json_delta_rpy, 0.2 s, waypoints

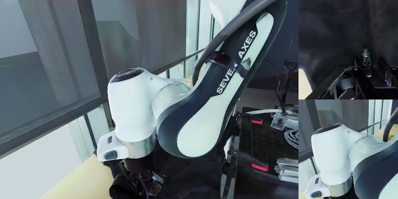R 534 384 36, 0 0 -100, -100 -2 0, 36. Camera 341 578 444, 54 -73 -41, -82 -56 -9

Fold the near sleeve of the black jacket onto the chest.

{"arm": {"position": {"x": 0.2, "y": -0.9, "z": 1.9}, "rotation": {"roll": 0.2, "pitch": 0.1, "yaw": 0.5}}}
